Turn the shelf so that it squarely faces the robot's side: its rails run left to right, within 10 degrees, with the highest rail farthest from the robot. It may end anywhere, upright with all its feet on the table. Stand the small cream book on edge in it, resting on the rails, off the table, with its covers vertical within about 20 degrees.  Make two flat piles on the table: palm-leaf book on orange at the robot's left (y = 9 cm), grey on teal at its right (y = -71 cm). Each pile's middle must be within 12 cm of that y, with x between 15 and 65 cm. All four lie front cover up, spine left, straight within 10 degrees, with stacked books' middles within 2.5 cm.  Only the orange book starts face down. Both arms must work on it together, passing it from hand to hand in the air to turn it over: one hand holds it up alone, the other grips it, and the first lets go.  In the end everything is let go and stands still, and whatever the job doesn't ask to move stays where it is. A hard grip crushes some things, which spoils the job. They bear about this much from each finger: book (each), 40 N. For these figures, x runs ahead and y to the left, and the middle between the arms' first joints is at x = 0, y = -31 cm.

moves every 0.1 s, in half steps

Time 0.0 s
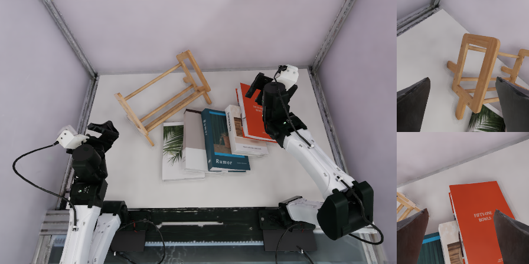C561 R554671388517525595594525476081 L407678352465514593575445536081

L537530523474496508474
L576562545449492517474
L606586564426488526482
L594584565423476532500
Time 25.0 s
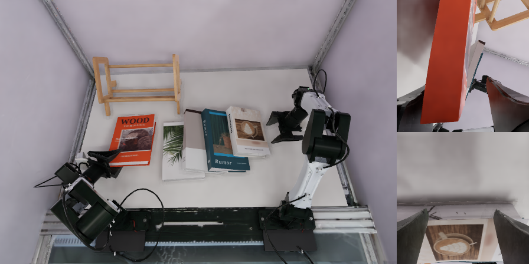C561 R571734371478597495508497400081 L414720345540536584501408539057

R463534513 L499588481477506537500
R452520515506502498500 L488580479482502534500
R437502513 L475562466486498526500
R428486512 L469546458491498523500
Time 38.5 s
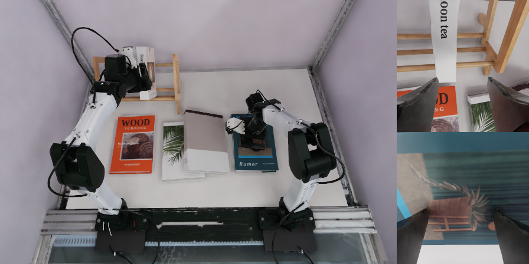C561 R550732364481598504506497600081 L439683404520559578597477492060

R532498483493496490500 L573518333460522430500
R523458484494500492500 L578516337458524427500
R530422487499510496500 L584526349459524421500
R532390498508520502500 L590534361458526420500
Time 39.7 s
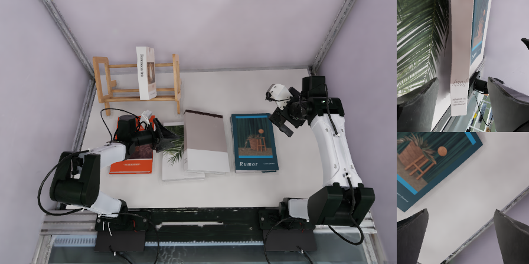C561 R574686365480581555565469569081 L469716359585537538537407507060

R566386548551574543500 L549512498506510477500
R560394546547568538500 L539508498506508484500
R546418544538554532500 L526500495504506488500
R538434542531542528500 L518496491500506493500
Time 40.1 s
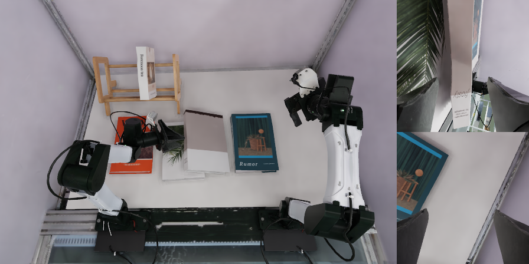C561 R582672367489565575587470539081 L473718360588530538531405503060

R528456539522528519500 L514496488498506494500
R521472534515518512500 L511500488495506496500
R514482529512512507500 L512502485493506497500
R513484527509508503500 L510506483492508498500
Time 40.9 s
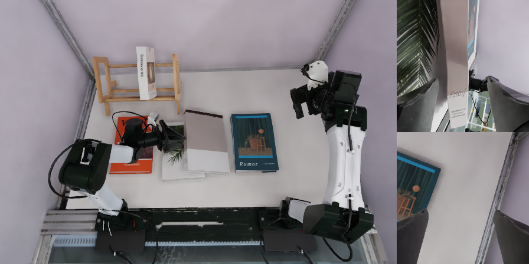C561 R584666371492558581592473528081 L475717359589528536529404503060

R506504513
R505506504
R503504501
hold
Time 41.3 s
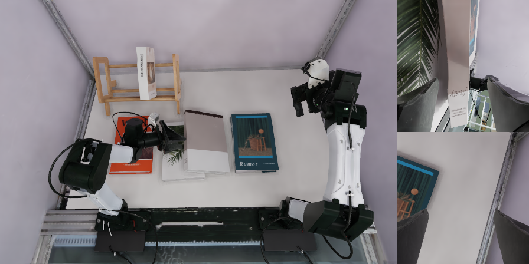C561 R585667372493558581593474527081 L475717358589528535529404504060

hold
hold
hold
hold
R501504497
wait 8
R459530493484478491500
R418560490471458481500
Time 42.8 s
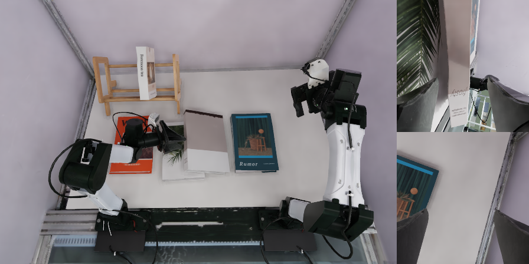C561 R584668372492559580592473530081 L475718358589528535529404504060

R385586486459442472500
R368600483452432467500
R382604478452434467500
R394602475453436466500
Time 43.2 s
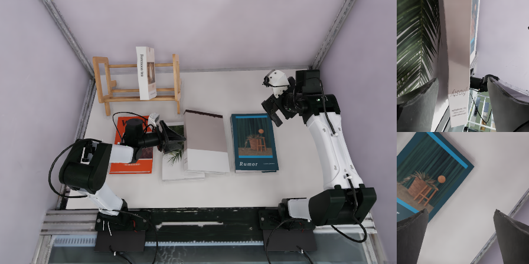C561 R563682371477577559572473564081 L475718358589528535529404504060

R400594476459440467500
R402588476462440468500
R406584479466444470500
R412584480467446472500
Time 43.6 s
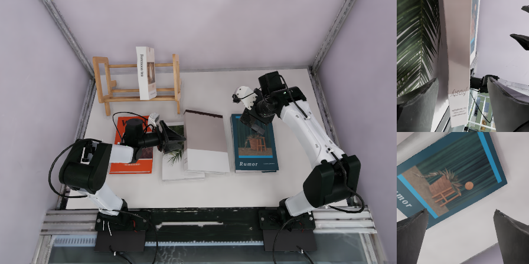C561 R546698369475590535546480587081 L475718358589528535529404504060

R418586478469450475500
R421588479470452477500
R426588480474456479500
R428588479474458479500
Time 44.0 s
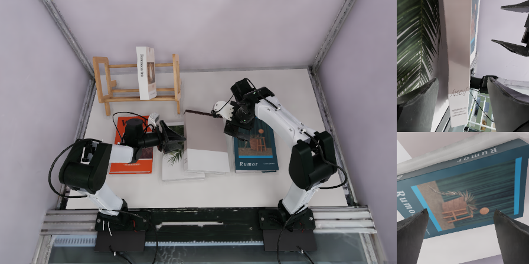C561 R533713367479597515523490597081 L475718358589528535529404504060

R437578482478462481500
R444568485480466485500
R458548487485474488500
R468534488487478492500
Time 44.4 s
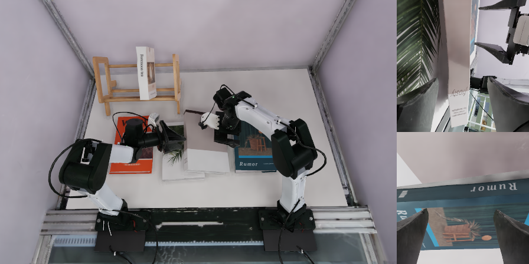C561 R524724365485599503508498600081 L475718358589528535529404504060

R482518488491486494500
R491506489495490496500
R497500488495492496500
R498500489495492496500
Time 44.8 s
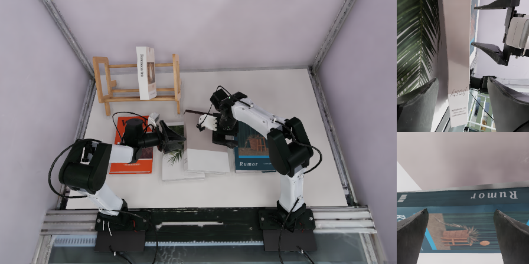C561 R523726365485599502506499600081 L475718358589528535529404504060

R497500488495494496500
R497500488495494496500
R498500487493494497500
R501502487493496497500
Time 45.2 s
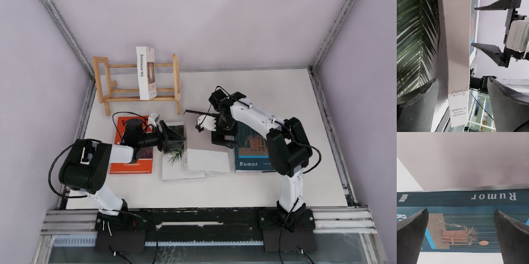C561 R522725365486599501503499600081 L475717358589528535529404504060

R503502491
R503502493
hold
hold
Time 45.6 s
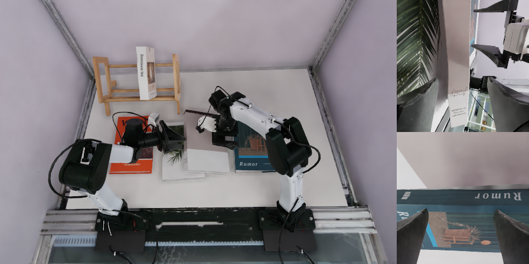C561 R523726364487599499503501600081 L475717358589528535529404504060

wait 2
R499518503
R501538502
R504554502
R504568499
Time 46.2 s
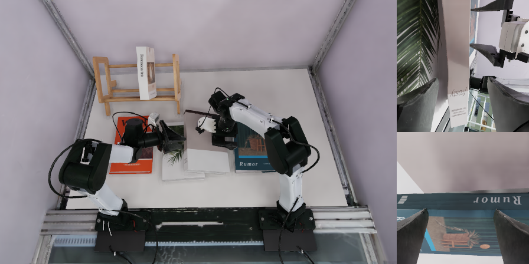C561 R523729364487599499502501600081 L475717358589528535529404504060

R505568497
R502560499
R500540500
R500526500
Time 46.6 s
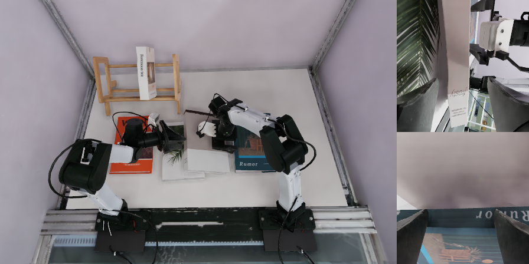C561 R523736364488599499502501600081 L475717358589528535529404504060

R526516495502498503500
R553516489501494502500
R578512486
R587496497
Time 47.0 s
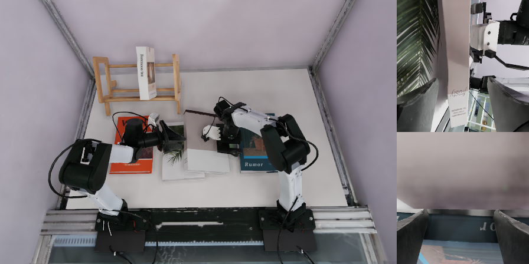C561 R530740362489599496500504600081 L475717358589528535529404504060

R584484504506498506500
R580484504507498507500
R580488497506496506500
R580492494505496504500
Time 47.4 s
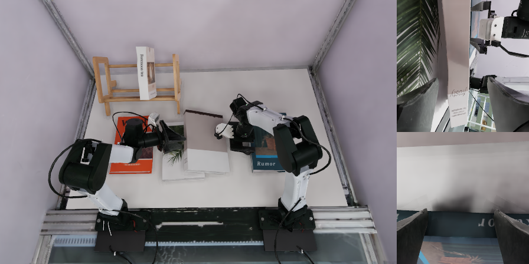C561 R542739363488599497501503600081 L475717358589528535529404504060

R582494493505496504500
R580494494505496504500
R556494494504496502500
R532494493
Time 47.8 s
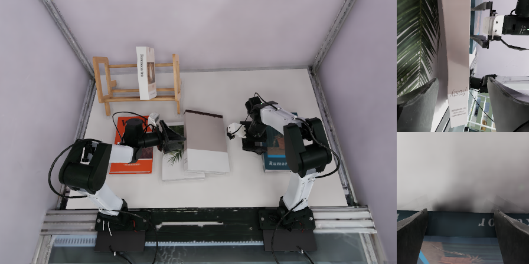C561 R553739363487599498501502600081 L475717358589528535529404504060

R507456493505498504500
R500416493506502506500
R507380496513514508500
R512356504519524514500
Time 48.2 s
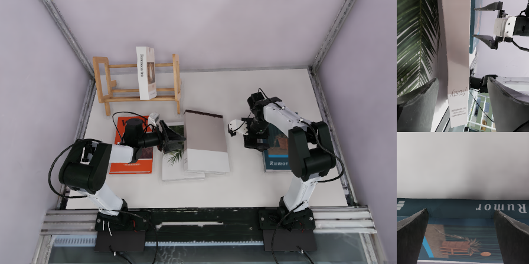C561 R553729364486599502500498600081 L475717358589528535529404504060

R530354502526540521500
R547362498527554525500
R561368498533568531500
R567366506540576538500
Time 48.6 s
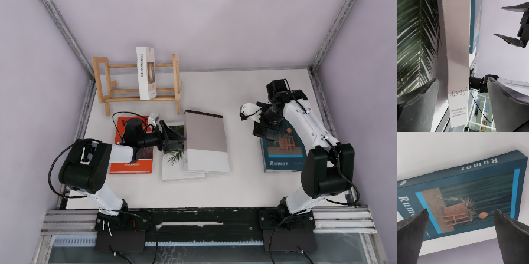C561 R561708366479595522525483595081 L475717358589528535529404504060

R569364514548582543500
R571360523552586545500
R568356534557586546500
R567354539560586546500
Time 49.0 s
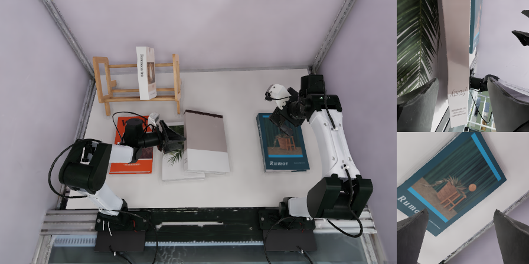C561 R574689367480583551564472571081 L475717358589528535529404504060

R562364538558578543500
R556374537556570540500
R542394534548556533500
R534410533542544527500
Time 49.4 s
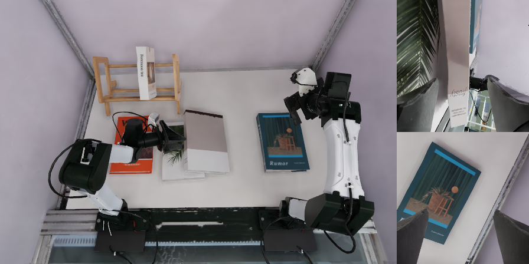C561 R583675370489569572587472540081 L475717358589528535529404504060

R521432527531530518500
R513448523527520511500
R508456519522512507500
R508462516519508504500
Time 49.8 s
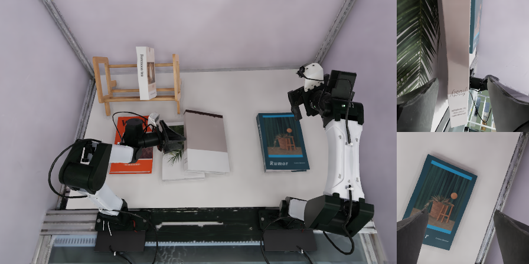C561 R584672371491565576591475532081 L475717358589528535529404504060

R509464513518508502500
R509464513517506501500
R508466512517506501500
R506474508513504498500
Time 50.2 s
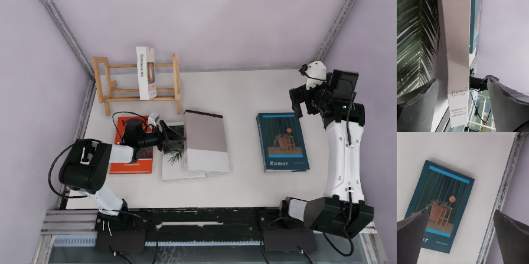C561 R585669372492561579592475529081 L475717358589528535529404504060

R504482507509502499500
R502494503
R502504503
R501506502
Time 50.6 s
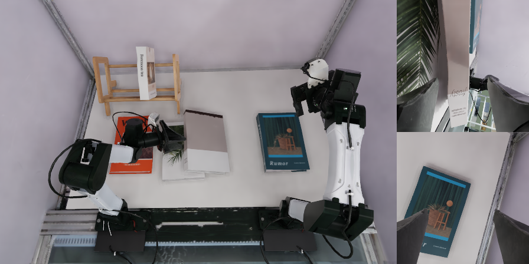C561 R585667373493558581592473527081 L475717358589528535529404504060

R500506500
R500506500
R500506500
R500506500
R502506499
R502506499
R500506500
R500506500
R502504499
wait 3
L523508506500496500500
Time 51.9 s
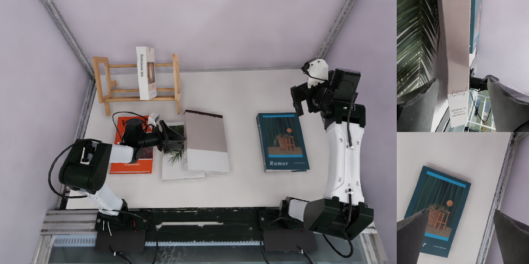C561 R585668373493558581592473527081 L475717359589528535529404503060

L548516514
L570522518497492499500
L576532524494490499500
L549526523494488499500
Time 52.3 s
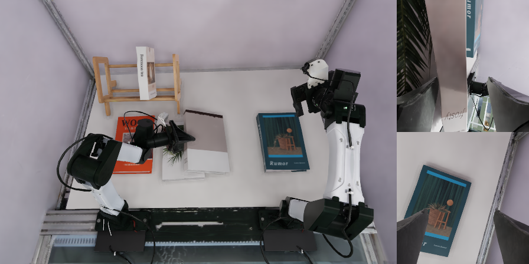C561 R585668373493559581593474527081 L485720359589529535530405502060

L522516522497488499500
L502506518497490499460
L499506513497494499460
L500508507496496498464
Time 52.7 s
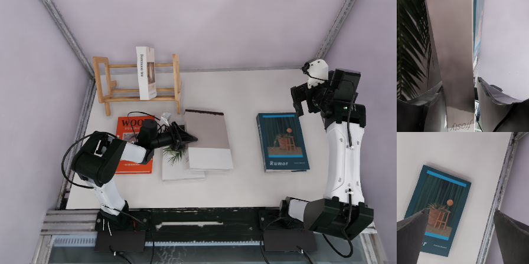C561 R585668373493559581593474527081 L487720361588529538530405503032

L501508504496498498480
L501506504496498498481
L502502503499500498481
L518464505
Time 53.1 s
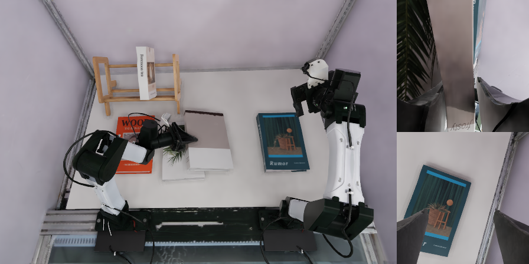C561 R585668373493559581592473527081 L487722361588529538530405505032

L534432504
L555412504
L572402495
L588418494
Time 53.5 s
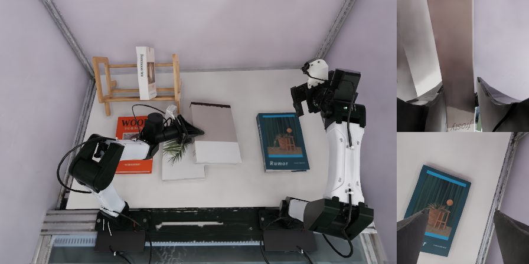C561 R585668373493559581592473527081 L496709363589526538528404501032

L592444496493500504490
L604472498490498507490
L614486501491498508490
L626508505491498508490
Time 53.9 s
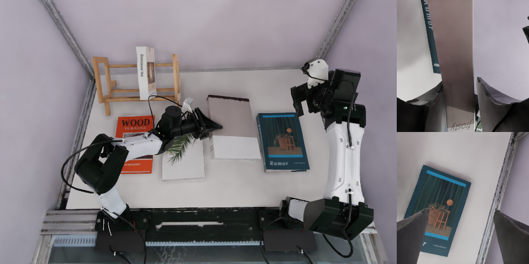C561 R585668373493559581592473527081 L514700363590525536527404499032

L633524505489498509490
L635526508491498511490
L638518509494498509490
L634512509496498508490
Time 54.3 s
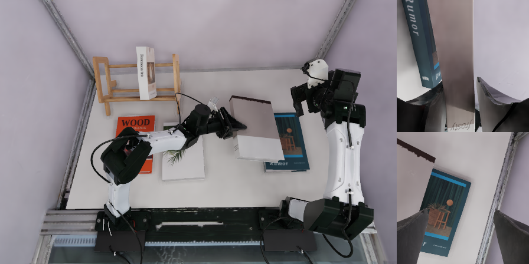C561 R585668373493559581592473527081 L537703364590528533530404500032

L630514507497498507490
L621526505496496508490
L616536504496496508490
L595542501496496508490
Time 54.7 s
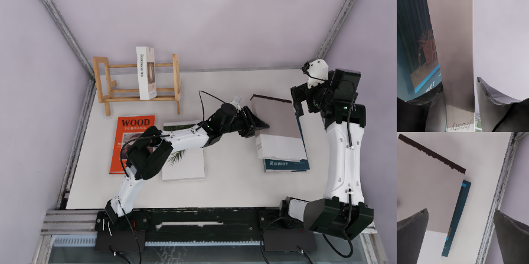C561 R585668373493559581592473527081 L558705365591528532530404500031

L578542501496496508490
L552534502496496508490
L538522503496496505490
L523508502
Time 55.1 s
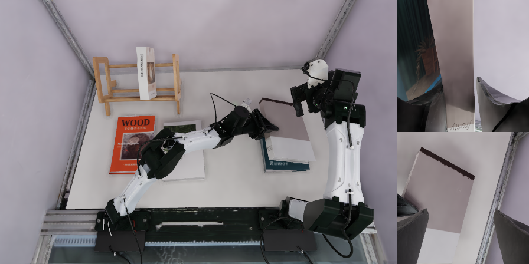C561 R585668373493559581592473527081 L567711366590531532532405502031

L513502498
L507498496
L504498492
L504498492
L504498492
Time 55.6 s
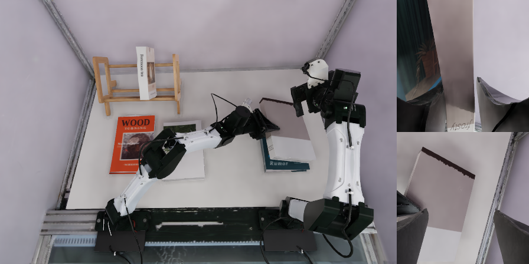C561 R585668373493559581592473527081 L568711366589531533532405503031

L504496492
L504496495
L502496499
L501496502
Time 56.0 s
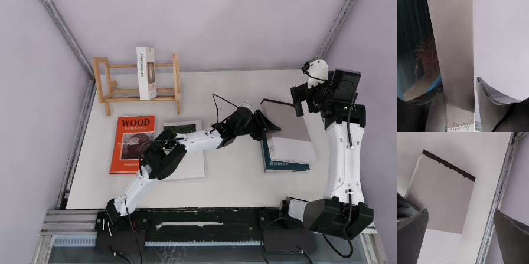C561 R585668373493559581592473527081 L568711365589532533533406503031

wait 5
L498516497501502502490
L496532493501504504490
L494532492501504504528
L496532493501502504528
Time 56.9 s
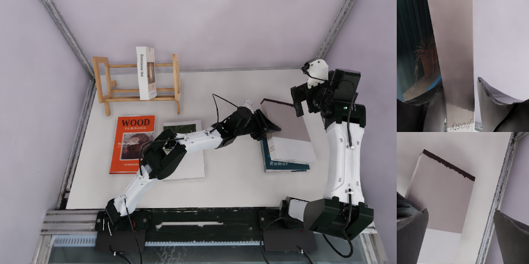C561 R585668373493559581592473527081 L568711365589532533533406503045

L494530494501502504524
L494532494
L494530494
L494530494
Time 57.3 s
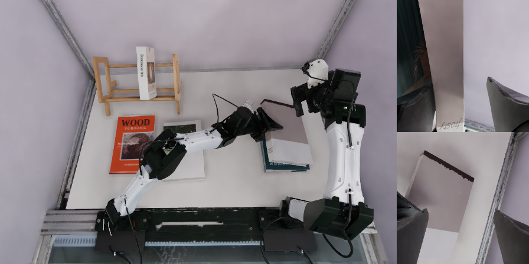C561 R585668373493559581592473527081 L568711365589531533533405502058

L494532494
L493546497486498512500
L494552502475494519500
L489552505470492520500
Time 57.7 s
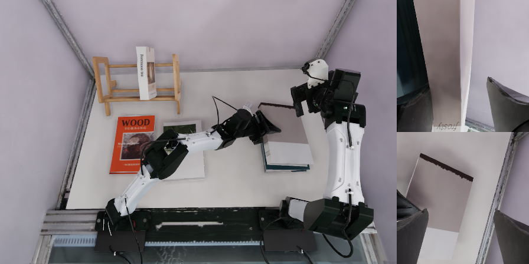C561 R585668373493559581592473527081 L568718365587537532537407506058

L486544507469492518500
L471524507478492510500
L460512505484494506500
L444500506489496502500
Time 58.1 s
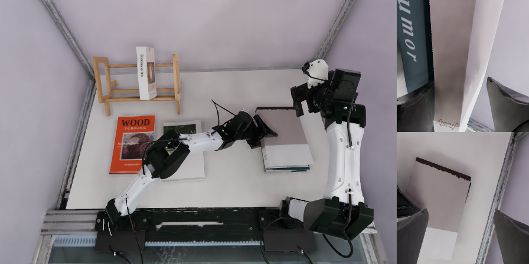C561 R585668373493559581592473527081 L565725363584545530542411514057

L429484509493496500500
L425456510493496504500
L428436512493496504500
R451524495496480501500 L436404509496500505523
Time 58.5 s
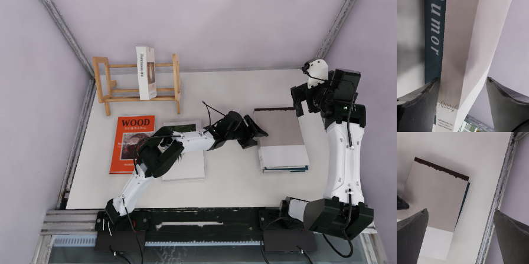C561 R585668373493559581592473527081 L556725365582548530544412518061

R404546490491460504500 L439372502499504503523
R362570484486442504500 L415370499499510510516
R339586478483430507500 L384392496496514519500
R341588474483430507500 L349436493490516531500
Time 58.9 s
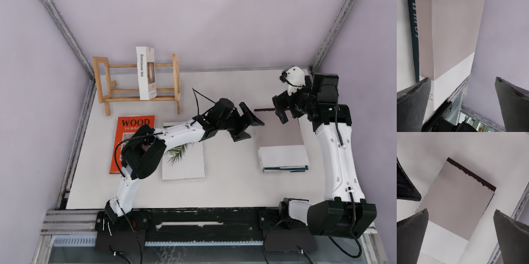C561 R567676371472563572583478552081 L546708367582549529546413515080

R345582474484430506500 L327476490485518542500
R347586477486430504500 L320500479482522546500
R349596479484432506500 L319504467482524548500
R355606477483432507500 L320506454481526544500
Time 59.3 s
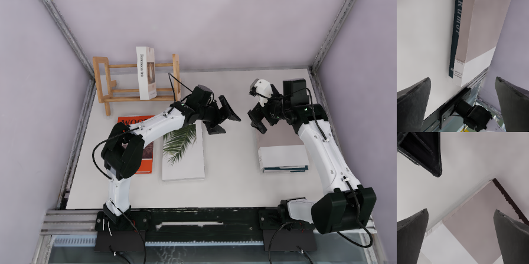C561 R544687368449567553560484578081 L521707371573565523563424515080

R360608474483434507500 L323502448482526541500
R365608470486434507500 L325506444482526538500
R367610466488436508500 L326512441483524536500
R369616463488436508500 L328522434482522531500
